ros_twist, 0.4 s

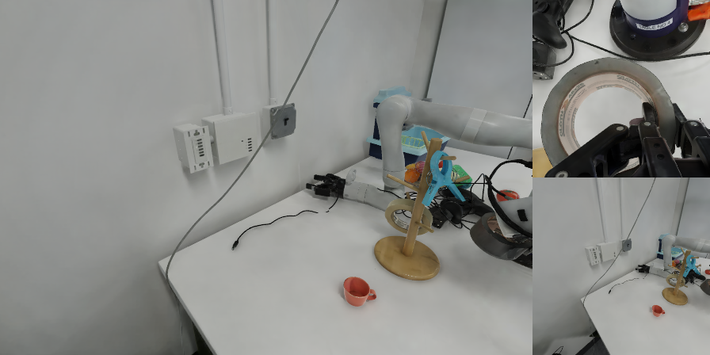R 444 -254 121, 15 -60 -79, -97 8 -25, 18. Camera 439 472 547, 71 -54 -45, -62 -78 -4

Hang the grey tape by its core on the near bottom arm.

twist: {linear: {x: 0.002, y: 0.133, z: 0.030}, angular: {x: -0.33, y: -0.32, z: -0.08}}
gripper: {position: 0.000}
